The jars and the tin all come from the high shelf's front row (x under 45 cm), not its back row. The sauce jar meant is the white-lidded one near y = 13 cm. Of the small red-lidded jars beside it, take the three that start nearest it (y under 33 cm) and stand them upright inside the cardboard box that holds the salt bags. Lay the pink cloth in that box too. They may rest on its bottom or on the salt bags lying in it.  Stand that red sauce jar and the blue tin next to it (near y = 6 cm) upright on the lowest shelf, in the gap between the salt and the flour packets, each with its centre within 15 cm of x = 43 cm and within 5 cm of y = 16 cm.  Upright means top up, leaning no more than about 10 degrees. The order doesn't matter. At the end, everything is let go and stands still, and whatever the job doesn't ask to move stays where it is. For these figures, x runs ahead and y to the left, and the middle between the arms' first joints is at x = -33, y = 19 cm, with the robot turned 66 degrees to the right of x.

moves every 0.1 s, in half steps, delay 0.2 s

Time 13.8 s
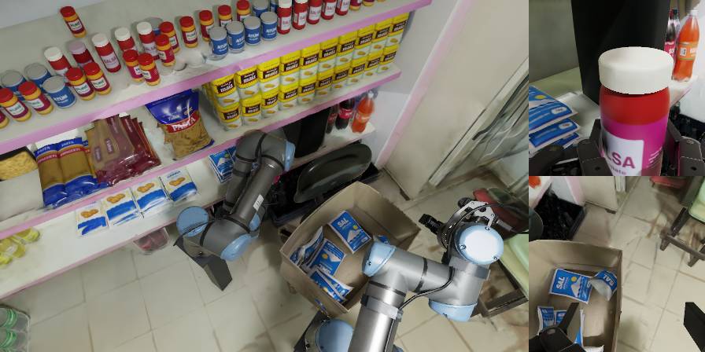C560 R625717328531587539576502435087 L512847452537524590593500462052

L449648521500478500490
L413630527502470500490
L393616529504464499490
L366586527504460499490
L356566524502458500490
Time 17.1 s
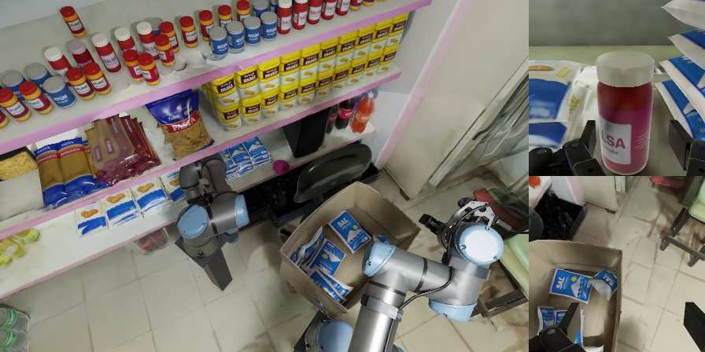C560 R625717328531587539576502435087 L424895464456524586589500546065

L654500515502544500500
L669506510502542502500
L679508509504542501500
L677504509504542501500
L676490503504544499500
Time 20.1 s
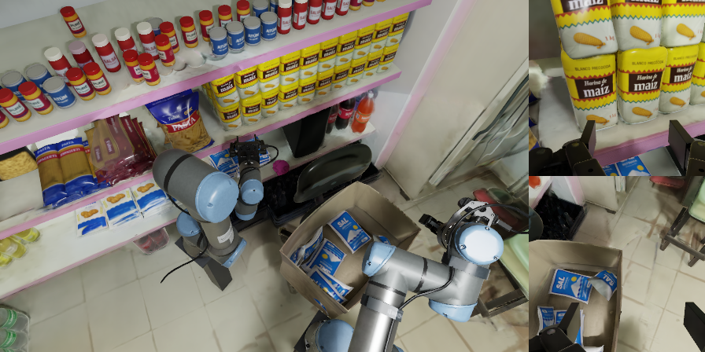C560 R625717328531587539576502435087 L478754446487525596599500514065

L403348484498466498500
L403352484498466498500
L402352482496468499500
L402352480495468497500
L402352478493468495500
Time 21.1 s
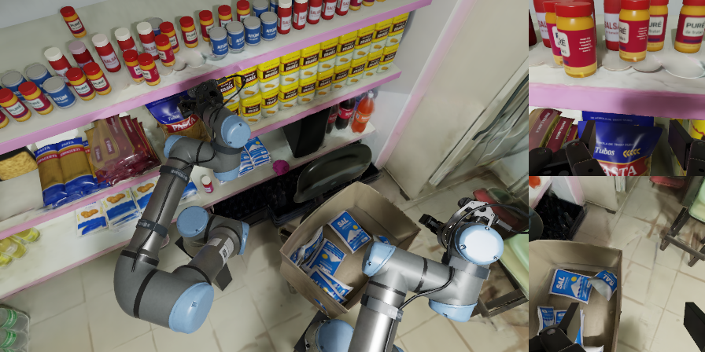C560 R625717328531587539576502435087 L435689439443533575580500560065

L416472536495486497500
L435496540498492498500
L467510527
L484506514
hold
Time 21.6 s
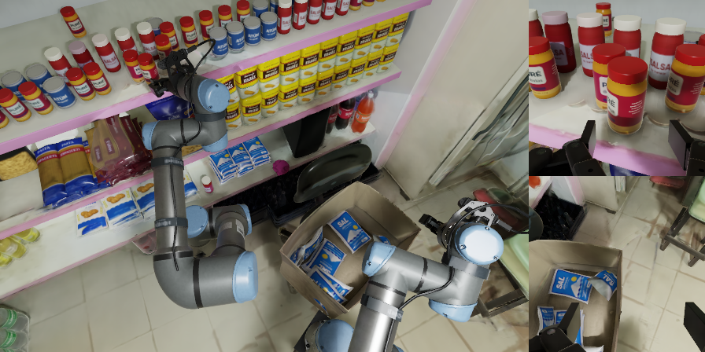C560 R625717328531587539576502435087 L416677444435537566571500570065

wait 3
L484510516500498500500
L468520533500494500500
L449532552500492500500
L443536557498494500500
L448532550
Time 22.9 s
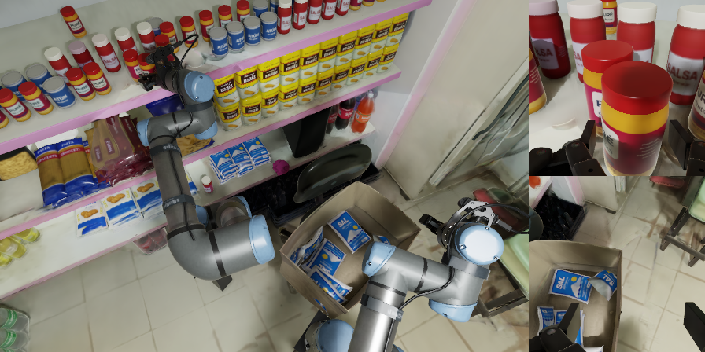C560 R625717328531587539576502435087 L403685458432537563568500573065

L500502500500500500460
L500502500500500500460
L500502500500500500460
L500502500500500500460
hold
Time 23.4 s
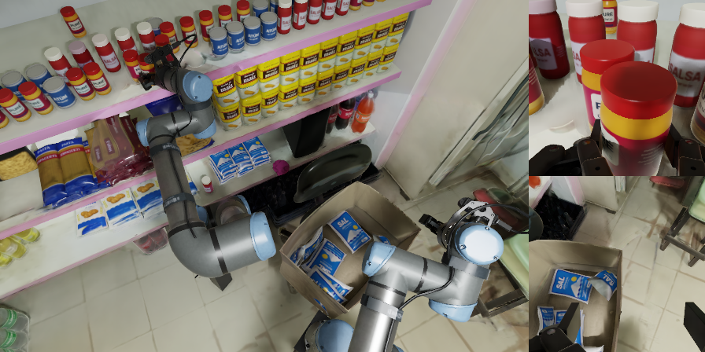C560 R625717328531587539576502435087 L402685458432537563568500573052

hold
R480498517494498503489 L513492490
R460498532486496504489 L525482480
R424494561479492511489 L565480456500508500490
R404494576476490518500 L592482438502516500490
R384492593473488522500 L626496423502526500490
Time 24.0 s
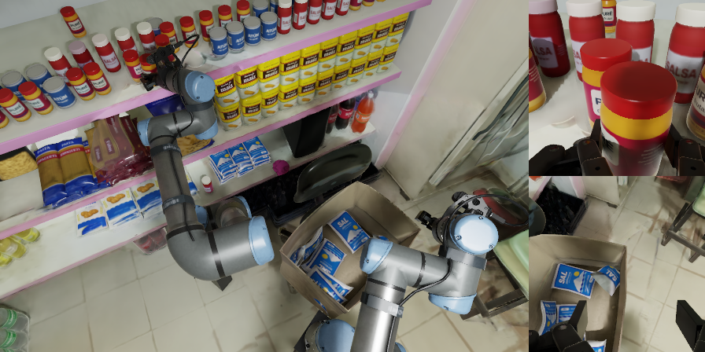C560 R621716331528589535577500437077 L405684456432538563568501573052

R382494596471488522500 L636504422500530500490
R378492596469488521500 L643522423500532500490
R380492596469488521500 L641532425500534500490
R378494594469488521500 L638552432502534500490
R380494596469488521500 L636560434502534500490
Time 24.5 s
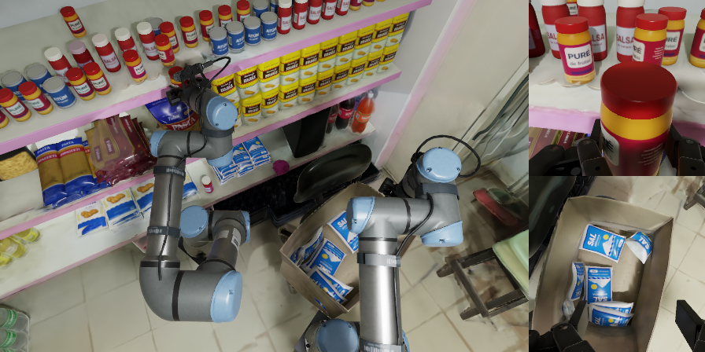C560 R595715351511598516583500444076 L433685440447538576582500557052

R378496594468488519500 L631576441502534500490
R378494594470486516500 L627582444500534500490
R377496590470486516500 L626590450500534500490
R377496590470486516500 L626590450500532500490
R383498587470488514500 L626594452500534500490
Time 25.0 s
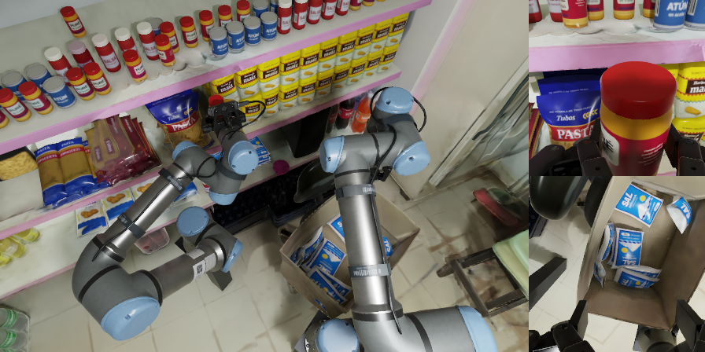C560 R568713372496600492588500452076 L463701427469537587594500534052

R387500583471488512500 L624592452500534500490
R412500563477492509500 L626590452500534500490
R434500548483492508500 L630586451500534500490
R469500523493496505500 L636576450500536500490
R486500512 L638570448500538500490
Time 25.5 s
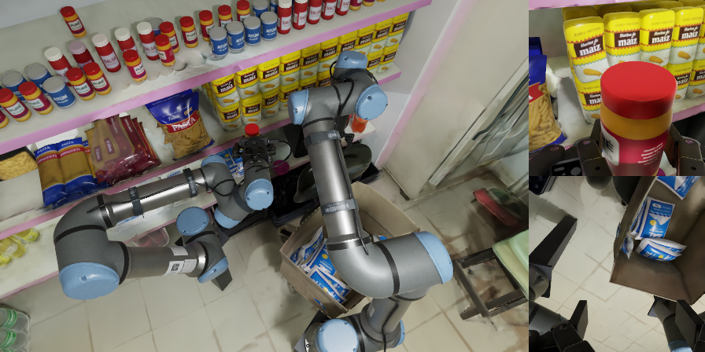C560 R544713390488595471592499460076 L491722416493538592600500508052

L646550445500538500490
L649538442500538500490
L648512445500538498490
L642502446500536498490
L611490456500528498490
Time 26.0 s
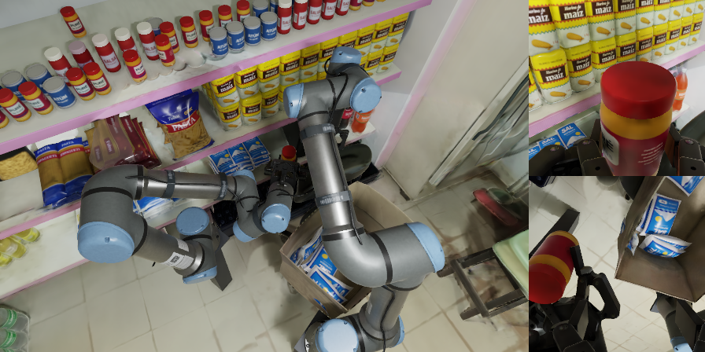C560 R542713392487594468592500462076 L523735404520538590598500479052

L586492466500522500490
L540492484500510500490
L519496493
hold
hold
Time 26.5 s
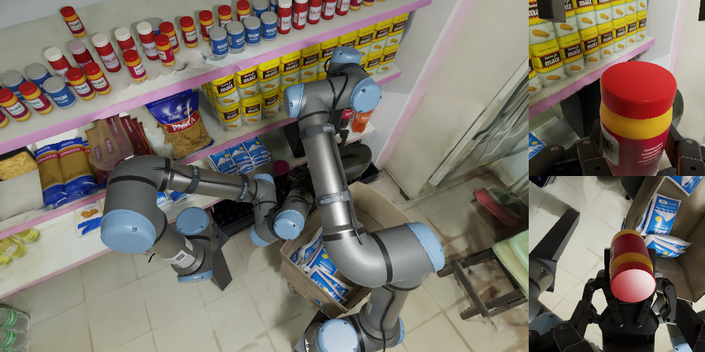C560 R542713392487594469592500462076 L543734396536538585592500462052

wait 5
R501524496 L500498500
R503548493
R505566493
R505564495
R504552497500500500490
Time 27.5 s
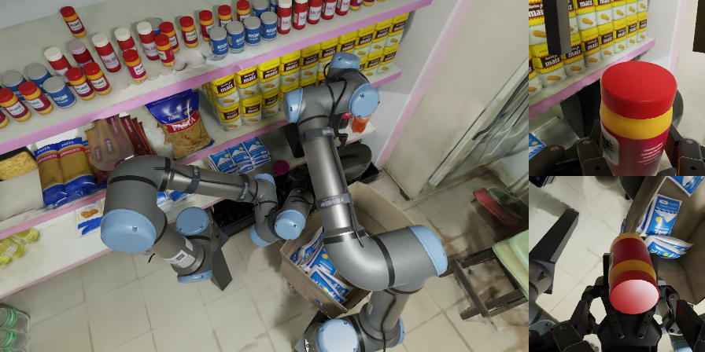C560 R542718392487594468592500462076 L543734396535538586592500462052

R504540497500500500490
R502520500500500500460
R502510500500500500460
R502500500500500500460
R500500498500500500460
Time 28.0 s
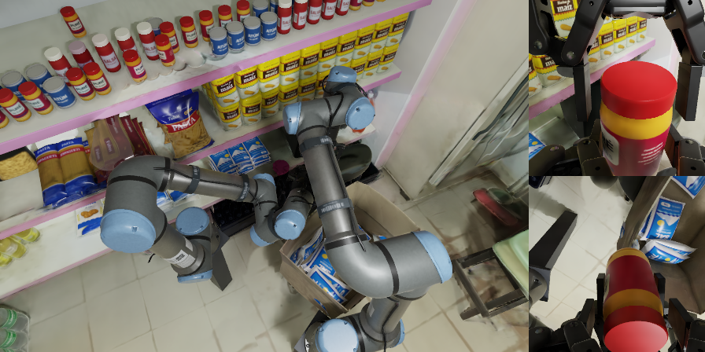C560 R542727391487594468592500462058 L543734396535538586592500462052

R500500498500500500460 L500498500500502500517
R500500498500500500460 L500498502500502500517
L491498477500500500517
L479502452500498500512
L456496432500496500500
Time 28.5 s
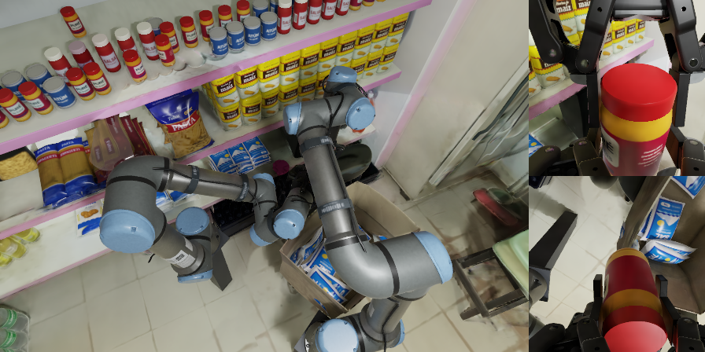C560 R542727391487594468592500461051 L543733396536538585592500461062

L440492432500494500500
R523506503500496500490 L410474464500484500500
R543514504500492500490 L391460497498476502500
R578536483500478500490 L372444538498468502500
R591554459500466500490 L370438551498466500500
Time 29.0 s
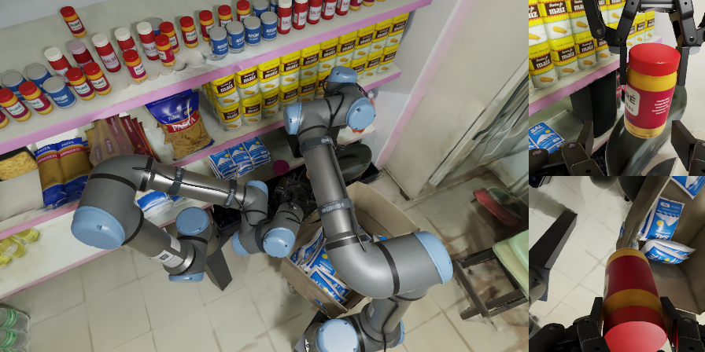C560 R544728391487594468593500463051 L530731384530538587595500467068

R606570434500456500490 L368436563498464500500
R605572427502452500490 L368436563498462500500
R604578419500450500490 L368436565498462500500
R601580417502448500490 L370436567500460500500
R597584417500446500490 L370434569500460500500
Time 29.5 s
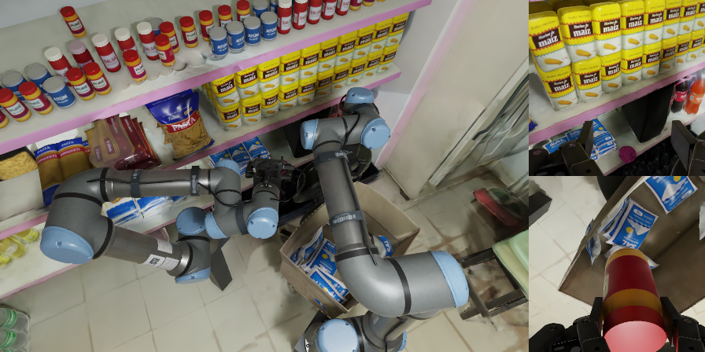C560 R565741380497594466600500491051 L501717396505540592600500494068

R593588418502442500490 L372434569500460500500
R589590417500440500490 L370434569500460500500
R585594415500438500490 L372434569500460500500
R581596416500436500490 L372434569500460500500
R577598416502434500490 L372434569500462502500
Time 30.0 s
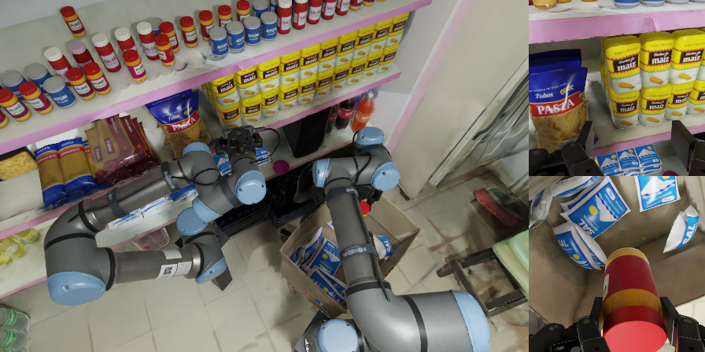C560 R586761361512594468594500535051 L472702412477539589597500526068

R573604419502436500490 L372434569502462502500
R569608419500440500490 L372434569502462502500
R554624438500452500490 L372434567502462500500
R542632452500462500490 L372434567500462500500
R525640474500478500490 L370440569500464502500
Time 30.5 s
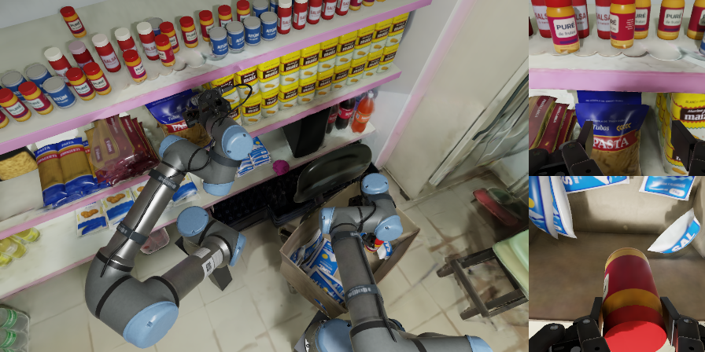C560 R602785343525594477566500575051 L443687427451538578584499553068

R518636481500486498490 L371444571500466502500
R507610493 L373466575500472502500
R503582495 L379484576500478500500
R500540500 L406508564498488500500
R500518500 L430516550498494500500
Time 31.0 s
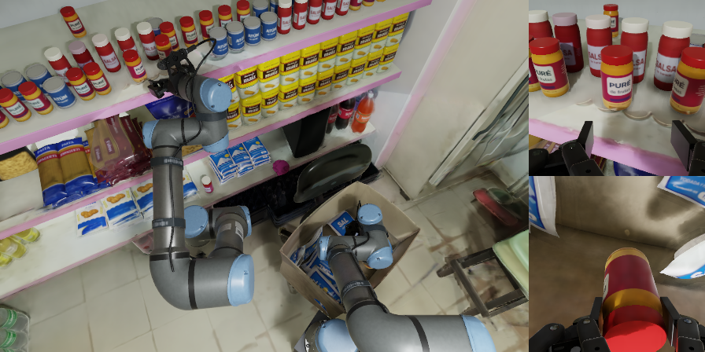C560 R607813337529594482554500584051 L415675443432537563568499574068

L467514527
L484510514
hold
hold
R500526502 L482514517
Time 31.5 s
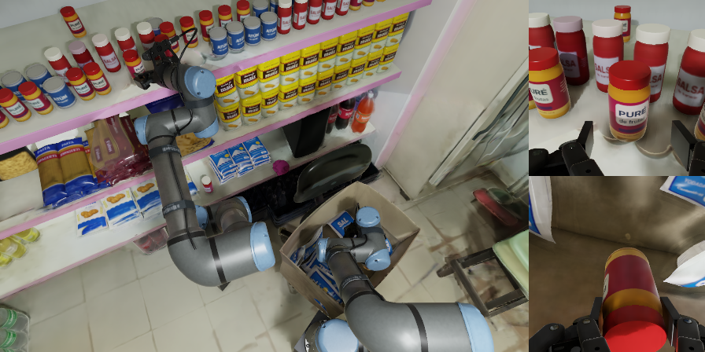C560 R607817337529594481554500584051 L403677450429537560564500576068

R502554502 L466524531
R502602498 L446536546
R500630498 L441538551
R499636496 L446536546
R500622498 L459528536
R500590498 L475518524
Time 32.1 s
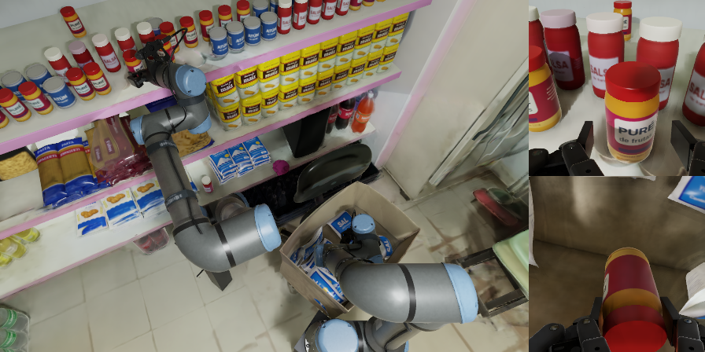C560 R607835337529594482554499584051 L394682458429537560565500576068

R500570498 L480514517
R500542500 L489510510500500500460
R502532500 L493506505500500500460
R500514500500500500514 L498504502500500500460
R500508500500500500510 L498502502500500500460
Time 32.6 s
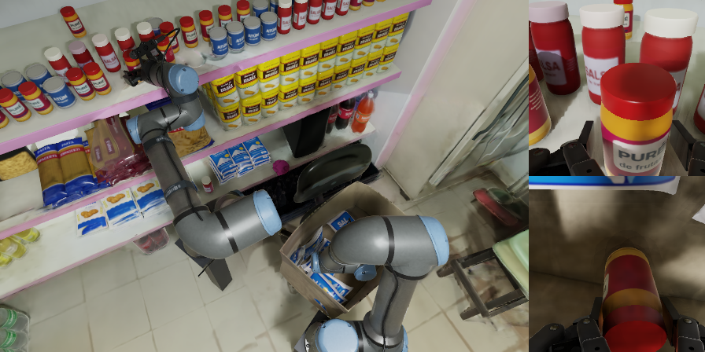C560 R607853337529594482554500584051 L389685463429537560565500576059

R500500500500500500510 L500502500500500500460
R500500500500500500506 L500502500500500500460
hold
hold
hold
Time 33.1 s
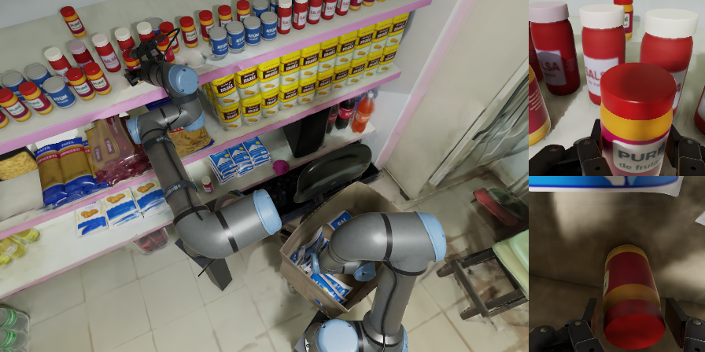C560 R607854337529594482554500584061 L389685463429537560564500576052

R500474502 L511494492
R500446502 L520486485
R499398504 L555480462498506500490
R498370502 L581476446500510500490
R495346509503506504500 L615478429500516500490
R494344513505510505500 L625484428502518500490
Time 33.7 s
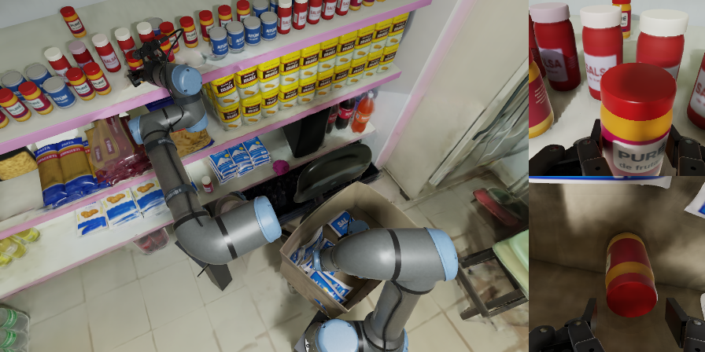C560 R607843337529594481554500584061 L395684459430538561566500575052

R488342526508520511515 L635494426502522500490
R482344531512524512515 L633502429502524500490
R476348544514534516514 L634518431500526500490
R473352548516538516500 L632526433500526502490
R470354557516542516500 L630544437500528500490
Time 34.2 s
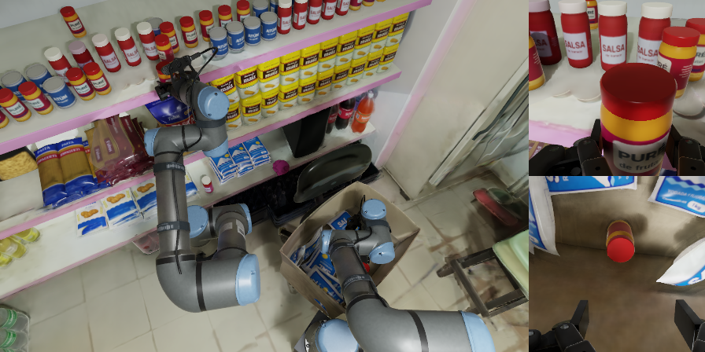C560 R604808342521596483564500577075 L423682443441538571577500564052

R470354557516542514500 L629552439500528500490
R468356561516542512500 L623568444500530500490
R469358565513544508500 L622574448502530500490
R465360570509544505500 L617584453502530500490
R462362574504544501500 L617584455500530500490
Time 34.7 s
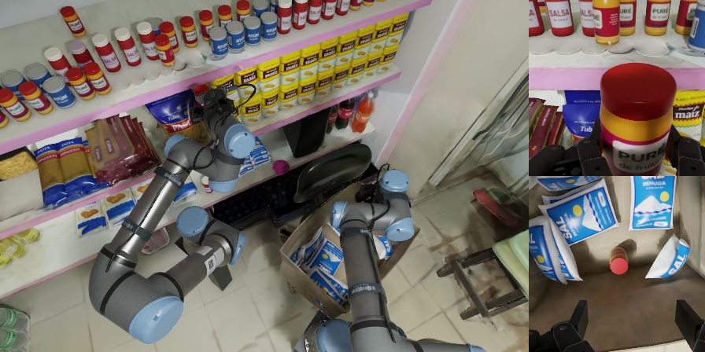C560 R598775354506599491585500552076 L452694430458538582589500545052

R456368577500544500500 L615588455500532500490
R451372580496546501500 L615588457500532500490
R441378579492546499500 L615588457500532500490
R433382580488546500500 L617586459500532500490
R414392575484546498500 L621580457500534500490
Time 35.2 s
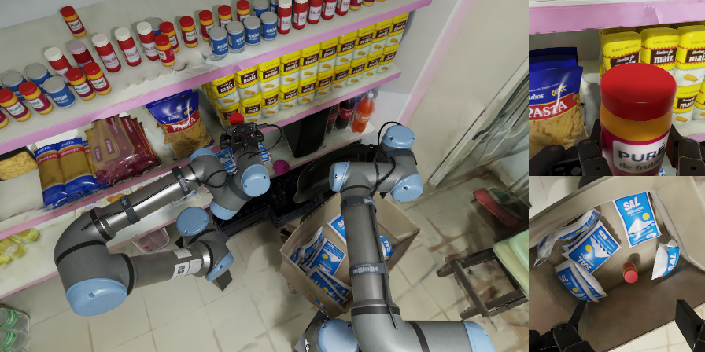C560 R588744371502600491598500520076 L478714420479538590597500522052

R403400570482548501500 L625576456502536500490
R381416559480546501500 L631564453500538500490
R370428551478544503500 L634556451500538500490
R362446538479538505500 L640536448500538500490
R365454531481536507500 L644524447500538500490
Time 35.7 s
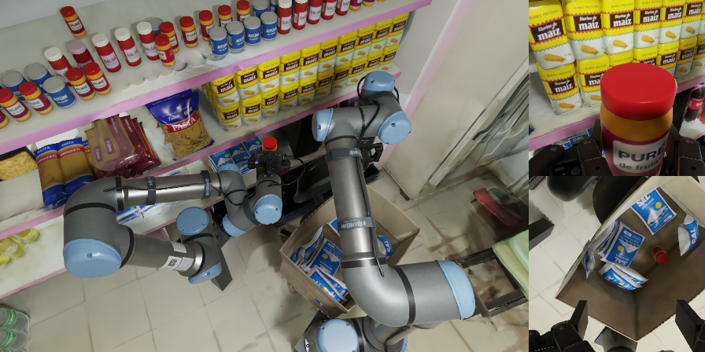C560 R567721386497598478599500483076 L506731410505537593600500495052

R394470519486526504500 L638506450500536500490
R417480516490520503500 L630498451500534498490
R458492506494508501500 L600492462500526498490
R480498505 L575492471500520498490
L536494487500510500490
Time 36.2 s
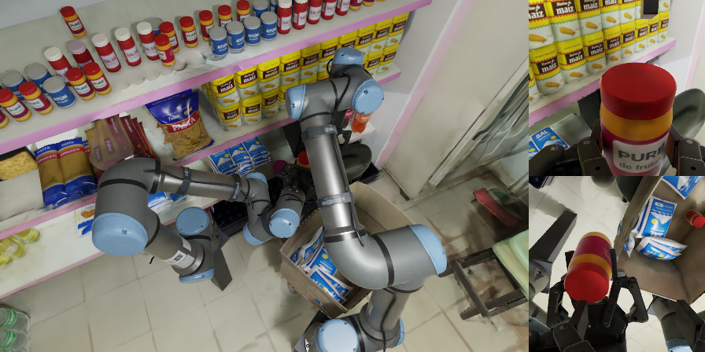C560 R543713392488594469593500462076 L536735399530538588595500468052

L517496494
L502496500
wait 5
R502524498
R503548495 L500498500
R505566493
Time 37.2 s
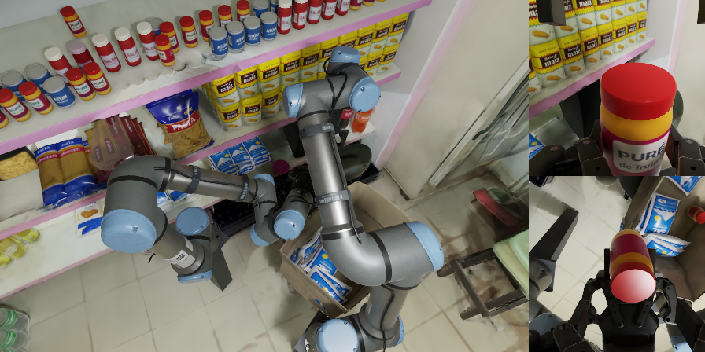C560 R541713392487594468592499462076 L543734396536538585592500461052

R505562493
R503552495500500500490
R501540496500500500490
R502520500500500500460
R502506500500500500460
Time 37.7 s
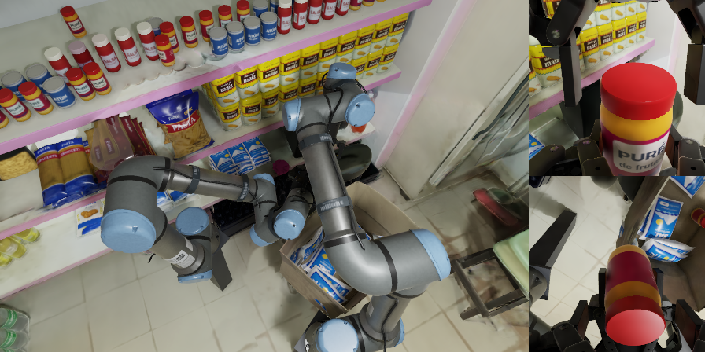C560 R542726391487594468592499462071 L543734396536538585592500461052

R502498500502500500460
R500500498500500502460
R500500498500500502460 L500500500500500500517
R500500498500500500460 L500500500500500500517
L491500477500500500517
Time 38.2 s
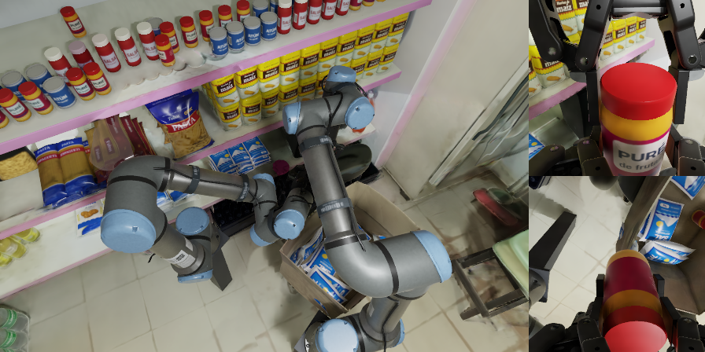C560 R542727391487594468592500462051 L543734396536538585592500461052

L479500454500500500512
L458494435500498500500
L444490433500494500500
R522510497500502500490 L414472464500486500500
R542522496500504500490 L395460497500480500500
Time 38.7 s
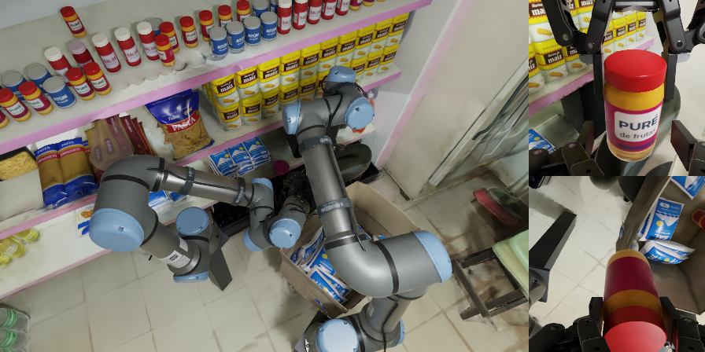C560 R542728391487594468592499462051 L539733388535538586592500462068

R568552466500508500490 L376444538500474500500
R574574437500510500490 L374442552500472500500
R578594406500514500490 L374438566500470500500
R571596403500514500490 L379436570500470500500
R570598397500514500490 L381434575500468500500
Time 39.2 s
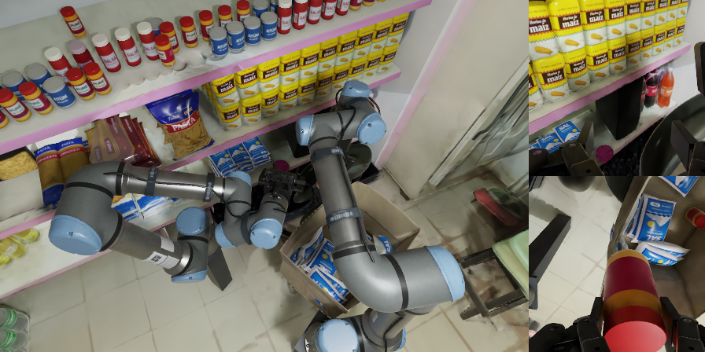C560 R554737384486594469590500457051 L514723391520538590598500478068

R569598399500512500490 L384434579500468500500
R569600399500512500490 L387434583500468500500
R569600399500512500490 L389434584500468502500
R568600397500514500490 L389432584500468502500
R568600397502514500490 L391434586500470500500
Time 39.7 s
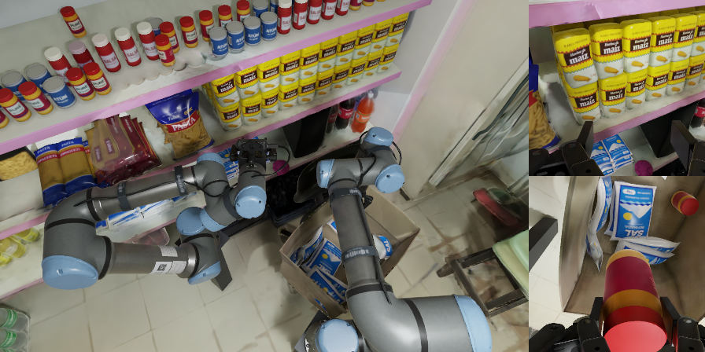C560 R569760361482594470585500448051 L488708408498538593600500503068

R565604402500512500490 L391434586500470500500
R561608404500510500490 L393434588500470500500
R550624422500508500490 L393432588500470500500
R541636436500508498490 L391432588500472500500
R527644460 L391432586500474500500
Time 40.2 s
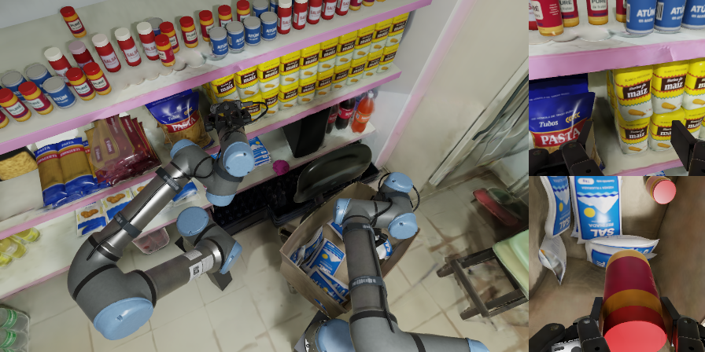C560 R584783339479594472580500440051 L464694428476538589596500526068

R518644471500504500490 L391434588500474502500
R508618487 L392440592500476500500
R505590493 L392446594500476500500
R502544500 L397466598500480500500
R500520498 L405484600500484500500
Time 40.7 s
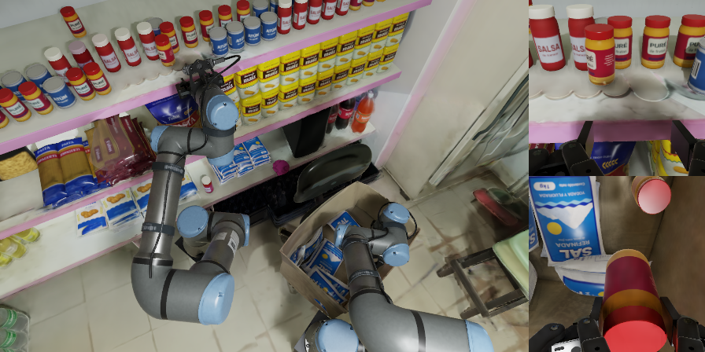C560 R589813331479594474578500437051 L439679448458538583589500545068

L429506585500492500500
L448514564
L476514532
L488510516
hold
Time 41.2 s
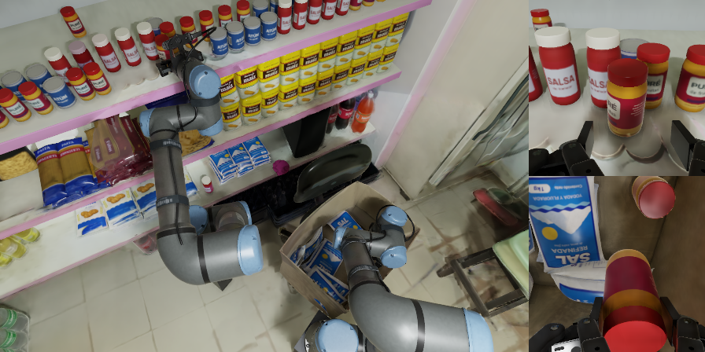C560 R589817331478594474578500437051 L423676466451537579585499553068

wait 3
R502528500 L489512520
R504554497 L477522540
R505602495 L462534562
R505628493 L457538567
R503636493 L462534558
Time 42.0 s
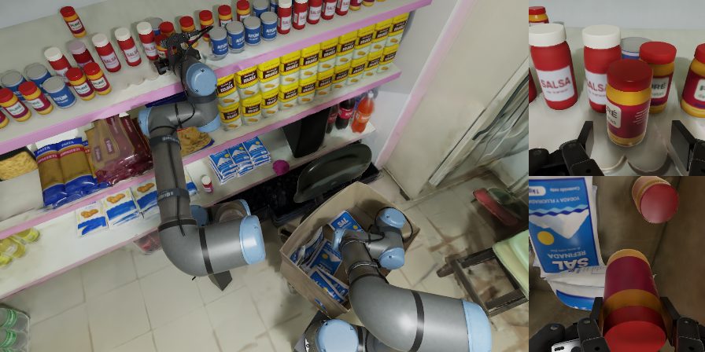C560 R589823331479594474578500437051 L419679471451537579585500553068

R503622495 L472526544
R502590498 L482516531
R502570498 L485514524
R502542500 L492508513500498500460
R502534500 L497502505500498500460
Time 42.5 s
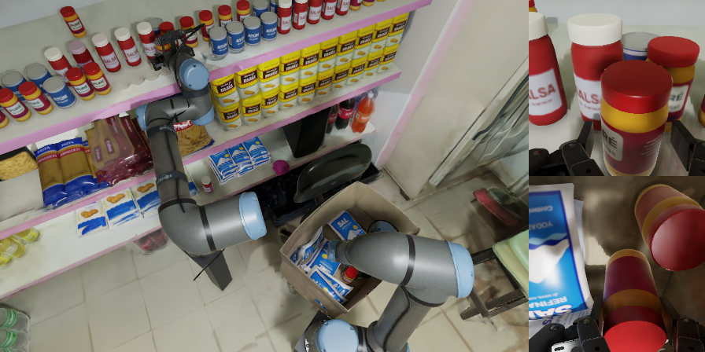C560 R590849330479594474578500437051 L413685482451537579585500553068

R502516500500500500514 L500500500500500500460
R500508502500500500510 L500498500500500500460
R500500502500500500510 L500498500500500500460
R500500502500500500506 L500500498500500500460
hold
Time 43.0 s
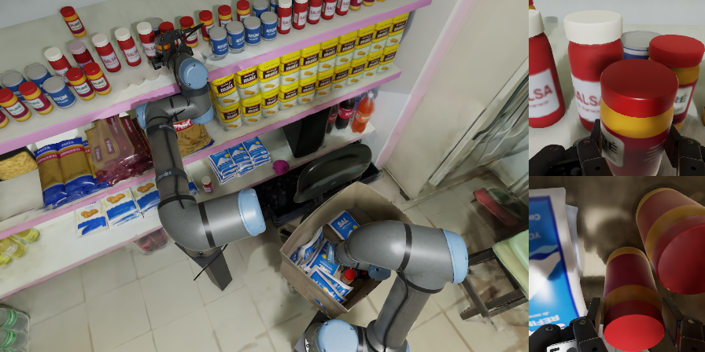C560 R590854330479594473578500437059 L412686483451537578584500554052

hold
hold
hold
R500474500 L507492491
R500450500 L514482482
R501400504 L542476454500504500490
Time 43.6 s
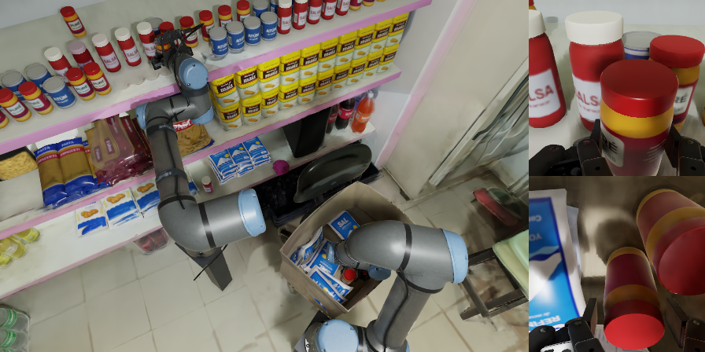C560 R590854330479594473578500437061 L412686483451537579585500553052

R499374506 L563476434500508500490
R498348514504500497500 L591482414500514500490
R495348519505498495500 L600484409500518500490
R491348534509496493515 L610492406500520500490
R486352544511496492515 L612498405500522500490
